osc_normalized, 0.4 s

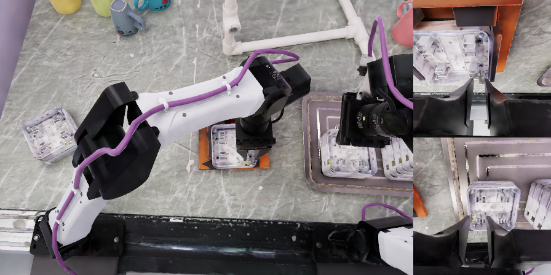R 219 -274 102, 37 -3 -93, -6 -100 0, 30. L 195 -74 49, -2 -2 -100, 3 -100 2, 21. Camera -2 7 706, 34 3 -94, 3 -100 -2

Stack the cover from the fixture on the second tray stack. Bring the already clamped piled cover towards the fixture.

[-0.028, 0.149, 0.012, 0.003, 0.012, 0.259, 0.29, 0.033, 0.303, 0.234, -0.011, -0.084, -0.179, 0.53]
